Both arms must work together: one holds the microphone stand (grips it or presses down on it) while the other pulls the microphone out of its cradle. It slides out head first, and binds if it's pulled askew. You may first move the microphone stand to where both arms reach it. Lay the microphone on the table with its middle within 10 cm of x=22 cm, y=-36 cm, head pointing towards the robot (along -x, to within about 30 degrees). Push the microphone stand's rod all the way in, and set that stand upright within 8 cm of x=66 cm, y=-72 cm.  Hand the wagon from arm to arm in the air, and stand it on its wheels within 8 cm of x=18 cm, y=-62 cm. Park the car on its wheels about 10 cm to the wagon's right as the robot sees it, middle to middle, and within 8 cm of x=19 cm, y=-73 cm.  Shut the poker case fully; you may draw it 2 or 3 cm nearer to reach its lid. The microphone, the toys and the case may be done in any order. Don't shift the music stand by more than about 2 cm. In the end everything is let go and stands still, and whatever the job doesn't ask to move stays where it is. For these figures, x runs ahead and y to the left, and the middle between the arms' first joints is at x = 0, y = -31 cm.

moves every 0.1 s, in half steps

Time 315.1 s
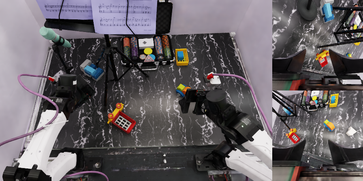C558 R545685354468549581594527521091 L432699365489575566576464553092

R501504504499496498477 L508502497497498500500
R505508509496494495477 L513506494
R509520521494486489483 L530512486490492500500
R511528530493478485500 L542516482486488501500
R511536540492466481500 L556522474478482502500
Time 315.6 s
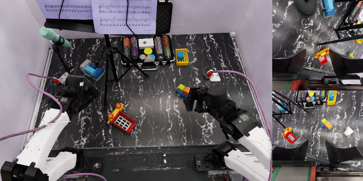C558 R549689357470556577595523521069 L438702362490579561576467555092

R508538545491454479500 L560520473478476502500
R506540549491446476500 L561510474480472501500
R503536552491442476500 L563510473480468501500
R501524556495438478500 L562512472478466502500
R500510564502438480500 L560514470478466505500
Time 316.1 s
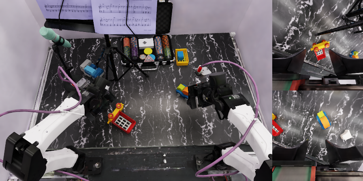C558 R555705365465575557591513539069 L453708356486588544572478566092

R505502570505440481500 L562514469478466505500
R506508569504442479500 L561514467478466505500
R501498553507456487500 L537504479485472504500
R503500543504460486500 L532504480487474503500
R504498535501464489500 L531502478487478503500
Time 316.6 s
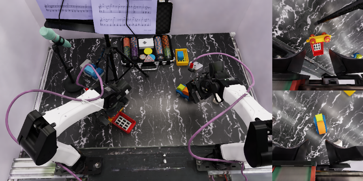C558 R558711374461581544579505561069 L465712351479593531562488578092

R507500541501466489500 L538504477486482501500
R504498530499474493500 L532502480488488501500
R503498520498476494500 L525502480488488501500
R501492517499480496500 L519498482488488501500
R502492522500482497500 L522498483488490501500
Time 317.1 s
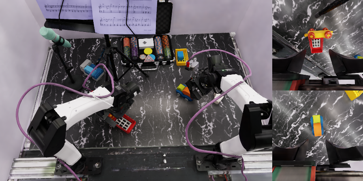C558 R560714379462585536571501571069 L471715349477594524557493582092

R501494517499484498500 L520498484488492501500
R500494516499486498500 L516498482491494502500
R497488512500488500500 L512494486491494502500
R496488514500488500500 L512494486491496502500
R498488514500490500500 L512496486491496502500
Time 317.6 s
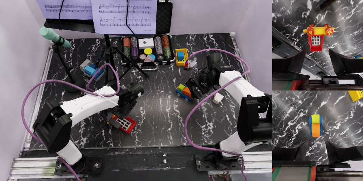C558 R561716381463587532566500575069 L474716347477595519554496584092

R500490516500490500500 L512496486492496503500
R499488511501492502500 L507496487492496503500
R498486507500494503500 L503492490495498504500
R497482505 L499490493
R495482507 L498490491
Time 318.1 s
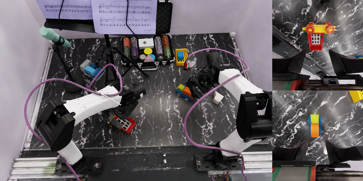C558 R562717382463588531564500577069 L476716346477596518553497585092

R495482507 L498490491
R494484505 L497490492
R494486505 L498492494
R494490502 L496496495
R496496498 L498498497
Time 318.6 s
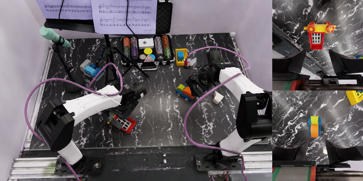C558 R561715383462587531563500577069 L475715346475595517553499585092

hold
hold
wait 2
R493510501 L501508502
R483518501 L500514503
R471540508500502500500 L494532505
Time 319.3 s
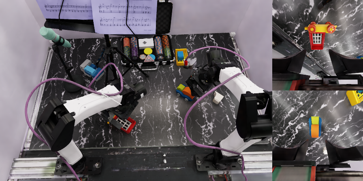C558 R560715383461587531563501578069 L475715346475595516553499585092

R464558513 L491546507500502500500
R469556509 L488546504
R478550507499506498500 L487552506
R489536511502508499500 L486552511
R491530512503508498500 L485550510
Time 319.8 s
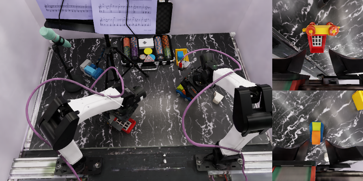C558 R556722385459586530562502578069 L475722346475595516553500585092

R494528502500506497500 L483546511
R498522497499506496500 L486540511
R499516496499506496500 L487536510
R501516494499506496500 L486534508
R499516493499506496500 L485532507
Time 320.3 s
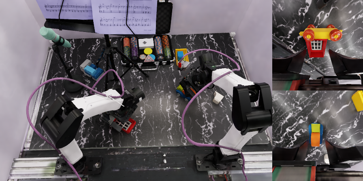C558 R555723386460586531563502578069 L474727347475596516553499585092

R499516493499506496500 L484532505
R499514493 L482532506
R500506497 L484528505
L485522504
L486518501
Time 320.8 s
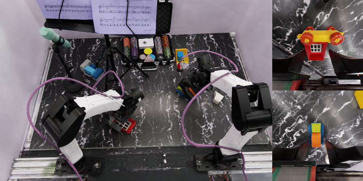C558 R555725385462587531565501576069 L473730348476596517553499585092

L486514501
L484514500
L487510500
L493506501
hold
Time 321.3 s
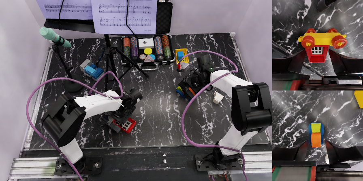C558 R555725385462587531565501576069 L472732348475596516554500584092

hold
hold
hold
R502500499500498500460 L498500501500500500460
R502500499500498500460 L497500500500500500460
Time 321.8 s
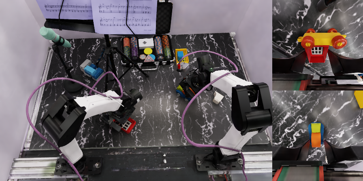C558 R555725385462587531565501576045 L472732348476596516554499584072

R502498499500498500460 L498500501500500500460
R500498500500498500468 L499500498500500500460
R500500500500498500469 L499498498500500500460
R500500500498498501469 L499500498500500500460
R500492500 L499492498
R500484500 L499482498
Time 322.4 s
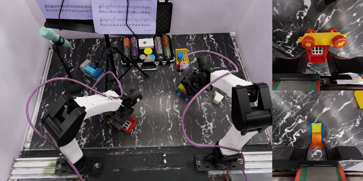C558 R555725385462587531565501576032 L472732348476596516554499584064

R506468495498502501490 L506468501
R511452491 L514452502499502496490
R524436481501510502490 L533438507499502488490
R534422478504514502490 L557428514501502479490
R551420475508520504490 L582430517501504469490
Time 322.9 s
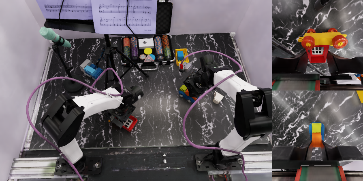C558 R558719381463588530567502575032 L475727349478596515554499584064

R562430466505526503490 L594436515499504463490
R569450455500532503490 L604442512498506458490
R571468444497534502490 L610446513497506457490
R571484439494540502490 L615450513497506457490
R574488439494544502490 L622454513497508457490
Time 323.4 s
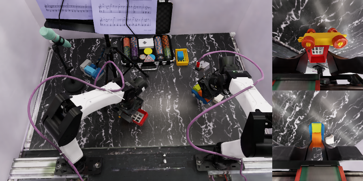C558 R571710373469587539579501561032 L488720352497599514554490584064

R576488445496548501490 L626456515497506454490
R580490447497552500490 L628454516498506453490
R580494447497552500490 L629450518497504451490
R582496445497552500490 L630446519499504450490
R582500448497548500490 L633442520497504448490
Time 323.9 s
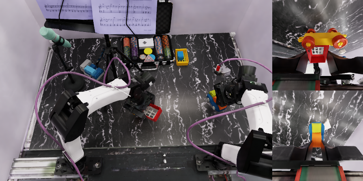C558 R586709363481587546593501536032 L505716355517598511553481583064

R581504451498544497490 L635440519499506447490
R581512454499536498490 L636438517499506447490
R583516457499530498490 L637436519499506447490
R586518460499522498490 L629436515499506450490
R581520464500516500490 L624436514500506452490
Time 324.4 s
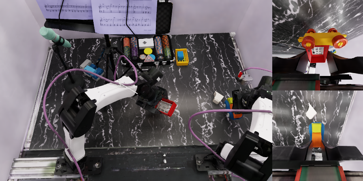C558 R603711354495587548599500511032 L522712359537592509549472582064

R570526470501510502490 L601440509499506457490
R559534474501506502490 L586444506500504464490
R538526487 L568448502502504470490
R530526499506498498490 L557450501503504475490
R523526507509498498490 L550454499503504478490
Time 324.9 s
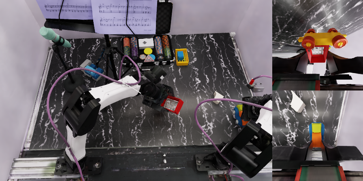C558 R612716348497588547600501504032 L529710360546589509546468583064

R522530505507500499490 L547456498502504480490
R521524507 L544458498502504480490
R516518510506500498490 L544458498502506480490
R513514513506498498490 L539462497502506483490
R509516511506498498490 L526474500501504489490
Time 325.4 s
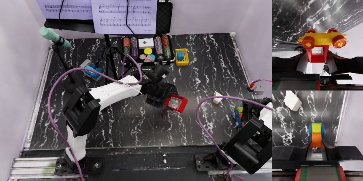C558 R614721348497588547600501504032 L534706360552585509546464581064

R509518511 L511488501
R507518509
R507516509 L497506500
R509512511 L496504501
R509508511 L496504501
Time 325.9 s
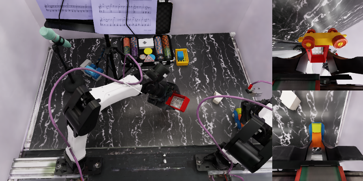C558 R614724348497588547600501505032 L535705360554584508545463581064

R507504509 L496502501
R506502508 L497502500
R505502506 L497502500
R505500506 L497502500
R505502506
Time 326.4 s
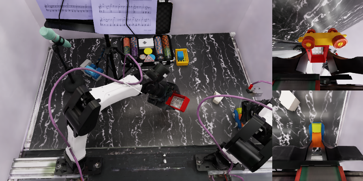C558 R615724348497588548600501505032 L535705360554584508545463581064

R502502506 L497502500
hold
L497502500
hold
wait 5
R499500498500500500540
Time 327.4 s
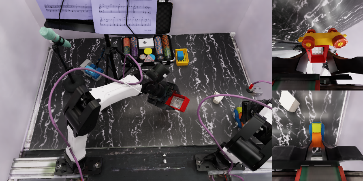C558 R615725349497587549600501505032 L535705360553584508545464581064

R499500498500500500540
R499500498500500500540
R499500498500500500525
R499498498500500500520
R499498498500500500514
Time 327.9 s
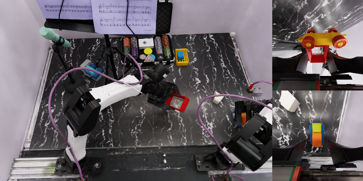C558 R615725349497587549600501505090 L535705360553584508545464581064

hold
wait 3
R501492494
R501486492
R496472482
R495458478500498500500
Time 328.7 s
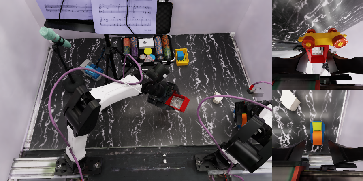C558 R614723347497587549600501504091 L535705360553584508545464581064

R483446478503490500500
R474436483506484498500
R450440491508474497500
R432446495509468495500
R419454500512462496500
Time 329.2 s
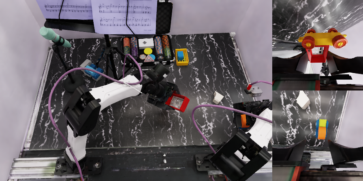C558 R608714344495584554599496515091 L535705360553584508545464581064

R410460502512458496500
R407466502512458499500
R403472500507460499500
R403478497506460501500
R405478496506462501500
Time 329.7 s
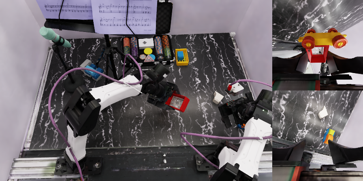C558 R591705346484578560590487542091 L535705360553584508545464581064

R409478495506466501500
R412478495506470501500
R416478497504472499500
R425476498505474496500
R430474502506478495500
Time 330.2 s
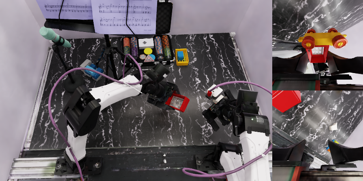C558 R571701345466575557572482567091 L535705360553584508545464581064

R432466508509480493500
R434456516515480493500
R436448525519482492500
R436442532523484494500
R432442536523482494500
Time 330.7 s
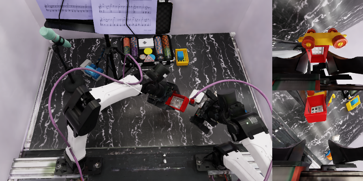C558 R557698342456574551554477581091 L535705360553584508545464581064

R435450541522486495500
R439456546522490498500
R448468551520498499500
R454478554520502502500
R462486555517506505500
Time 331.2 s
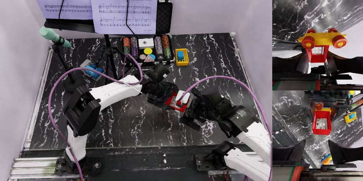C558 R546696345451573548540470587091 L535705360553584508545464581064

R469492555515508506500
R476500550512510506500
R483502536510510503500
R485502532508510504500
R485500530508508504500
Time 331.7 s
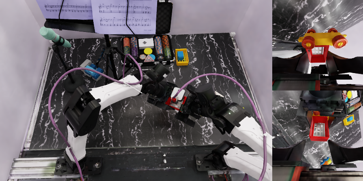C558 R542698350451572550540468586091 L535705360553584508545464581064

R486502531507508502500
R488504530507508502500
R487506528507508502500
R488506527507508502500
R490500523507508502500
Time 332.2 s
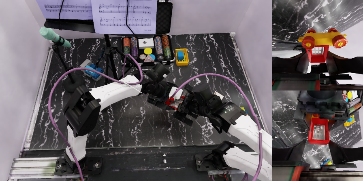C558 R541700352451571550541468586091 L535705360553584508545464581064

R492496522505508503500
R495494519504508502500
R495494517504508502500
R495496517504508502500
R497494515504508502500
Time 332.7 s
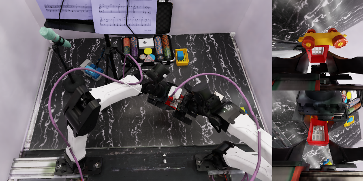C558 R540700353451571551542468585091 L535705360553584508545464581064

R497494515504506502500
R497494510
R498494507
R500496503
hold
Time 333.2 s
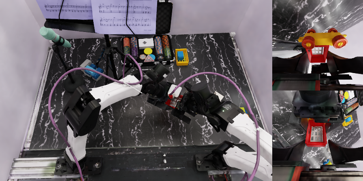C558 R540700355452570553544467583091 L535705360553584508545464581064

hold
hold
R499498498500500500460
R499498498500500500460
R500498500500500500460
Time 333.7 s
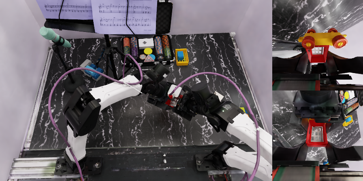C558 R540700354452570553544467584063 L535705360553584508545464582064

R500498500500500500460
R500498500500500500460
R500498500502500499460
hold
hold
hold
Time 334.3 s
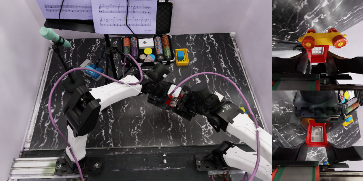C558 R540700354452570553544467583063 L535705360553584508545464581064

hold
L500500500500500500529
L500500500500500500529
L500500500500500500527
hold
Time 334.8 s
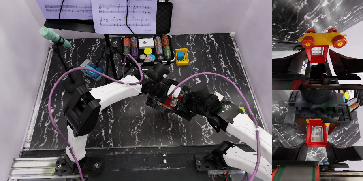C558 R540700354452570553544466583063 L535705360553584508545463581091

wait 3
L494494499
L489486499
L479468496
L468450492
R508498501498498497490 L461434490
R517498499495498494490 L457422494
